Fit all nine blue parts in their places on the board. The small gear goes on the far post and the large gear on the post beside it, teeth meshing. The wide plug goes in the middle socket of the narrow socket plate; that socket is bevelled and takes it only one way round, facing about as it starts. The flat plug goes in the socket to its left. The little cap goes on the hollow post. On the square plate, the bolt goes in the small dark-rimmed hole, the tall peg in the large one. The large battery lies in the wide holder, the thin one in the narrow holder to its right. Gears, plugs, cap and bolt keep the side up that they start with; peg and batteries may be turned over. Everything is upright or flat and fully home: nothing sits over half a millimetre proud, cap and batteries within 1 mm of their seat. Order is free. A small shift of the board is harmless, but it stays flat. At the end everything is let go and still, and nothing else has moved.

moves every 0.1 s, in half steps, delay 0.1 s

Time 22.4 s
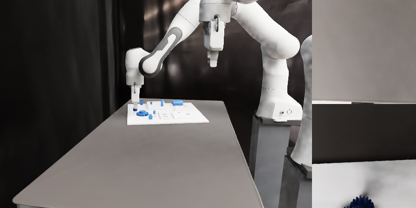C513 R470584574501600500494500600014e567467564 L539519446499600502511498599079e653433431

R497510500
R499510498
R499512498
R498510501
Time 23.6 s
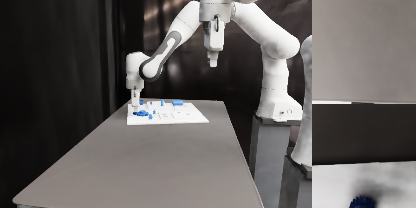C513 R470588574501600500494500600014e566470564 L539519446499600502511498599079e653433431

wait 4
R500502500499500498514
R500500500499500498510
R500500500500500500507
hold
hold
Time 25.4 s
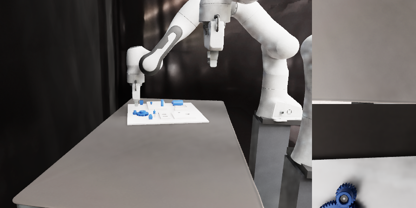C513 R471581580501600500493500600025e568465566 L539519446499600502511498599079e653433431

R506496539
R508496545
R515494573497498500500
R511496552
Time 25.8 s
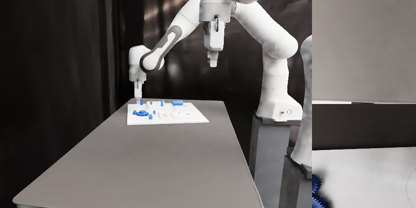C513 R473581591501600500493500600026e569465571 L539519446499600502511498599079e653433431

R508496539
R508496545
R513494571500498500500
R508494552
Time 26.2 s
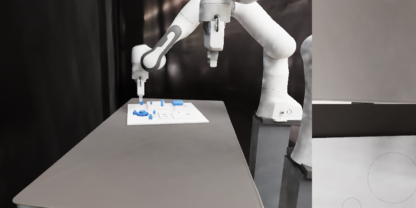C513 R475580603501600500492500600026e570464576 L539519446499600502511498599079e653433431

R507496541
R505496542
R510496561
R507496553500498500500
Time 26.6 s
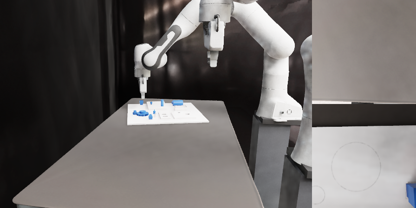C513 R477579614501600500491500600026e572464580 L539519446499600502511498599079e653433431

R502500532
R500500523
R503500526
R503500523
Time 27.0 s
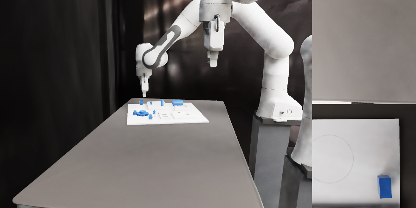C513 R479578621500600500490500600026e572465583 L539519446499600502511498599079e653433431

R500500513
R499500511
R498500514
R501500514
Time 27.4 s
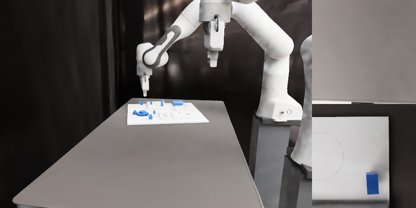C513 R479578624500600500490500600026e573465584 L539519446499600502511498599079e653433431

R502502512
R499500508
R498500507
R498502504
